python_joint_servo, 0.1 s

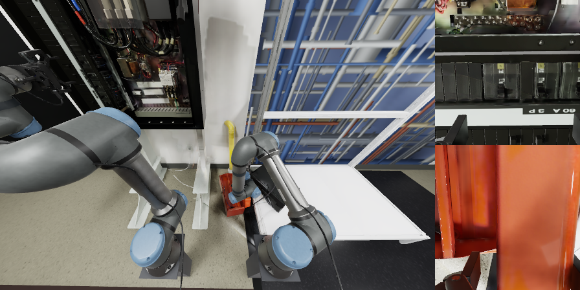R joints -66 -155 -122 5 82 12, 459 -238 286, 2 -14 -99, 20 -97 14, 70. L joints -15 -102 -79 1 14 89, 520 690 1268, 100 -1 0, 0 0 -100, 87. Camera -107 3 1362, 76 1 -64, 1 -100 0
right.servo_j([-1.149, -2.698, -2.130, 0.080, 1.431, 0.214])
right.gripper.move(0.070)
left.servo_j([-0.259, -1.785, -1.375, 0.021, 0.253, 1.548])
left.gripper.move(0.087)

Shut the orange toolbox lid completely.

right.servo_j([-1.083, -2.690, -2.135, 0.053, 1.385, 0.283])
